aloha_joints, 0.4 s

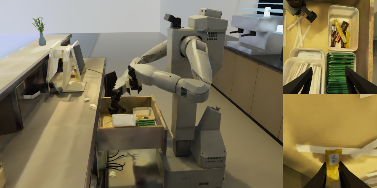R joints -56 -25 89 81 39 -11 74, 574 -19 -177, 17 -12 -98, 61 79 1, 19. L joints 20 67 -25 -122 9 43 81, 420 227 99, -6 -46 -89, -100 -4 9, 54. Camera 550 1857 689, -10 -93 -34, -99 11 0
[0.354, 1.169, -0.445, -2.130, 0.150, 0.751, 1.409, 0.60, -0.986, -0.429, 1.560, 1.408, 0.677, -0.197, 1.290, 0.21]

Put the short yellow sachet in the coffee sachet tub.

[0.350, 1.170, -0.446, -2.135, 0.149, 0.753, 1.407, 0.61, -0.990, -0.434, 1.561, 1.442, 0.679, -0.219, 1.308, 0.00]
